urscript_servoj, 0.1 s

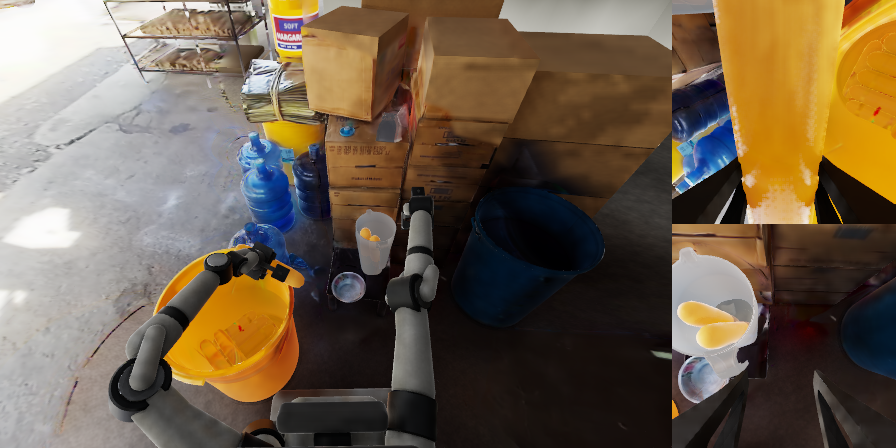R joints -93 5 -17 -3 28 62 -14, 618 -296 611, 52 -9 -85, -11 -99 4, 52. L joints -118 58 -106 -91 17 -12 -47, 461 205 606, 41 -19 -89, -76 47 -45, 42. Camera -94 -10 1414, 67 -1 -74, -3 -100 -1
servoj([-1.6313, 0.0878, -0.2905, -0.0452, 0.4934, 1.0864, -0.2383]) # right
rq_move(108) # right
servoj([-2.0544, 1.0192, -1.8444, -1.5966, 0.3048, -0.2137, -0.8266]) # left
rq_move(137) # left

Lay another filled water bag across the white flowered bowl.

servoj([-1.6315, 0.0907, -0.2898, -0.0533, 0.4939, 1.0937, -0.2369]) # right
rq_move(110) # right
servoj([-2.0256, 0.8894, -1.8064, -1.6672, 0.3729, 0.0168, -0.6575]) # left
rq_move(255) # left
